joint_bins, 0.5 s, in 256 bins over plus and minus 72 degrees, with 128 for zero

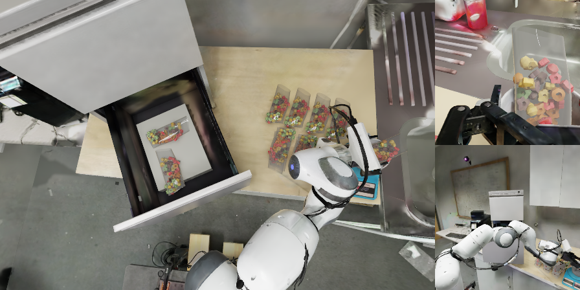R joints -32 57 -16 -69 -95 155 -55, 629 -650 127, 23 -89 -38, -97 -23 -3, 88. Camera 438 -208 952, 24 12 -96, 3 -99 -11

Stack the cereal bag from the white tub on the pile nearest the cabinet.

129 117 130 116 135 130 118 254
